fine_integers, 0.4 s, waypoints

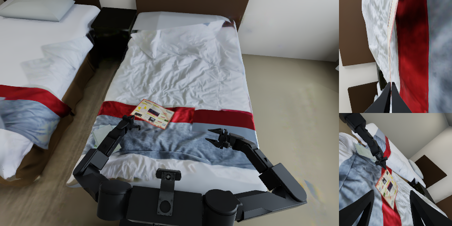R 394 -200 260, 20 98 1, 67 -14 73, 49. L 595 295 63, 91 -27 -32, -31 8 -95, 1. Camera -101 -2 1152, 57 3 -82, 9 -100 3
39405,-19953,25980,-9043,-17490,-19124,4914,59464,29515,6349,-12690,16791,-12155,132

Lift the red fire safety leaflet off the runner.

39344,-19961,25936,-9015,-17477,-19130,4976,59174,29571,6416,-12700,16819,-12138,0
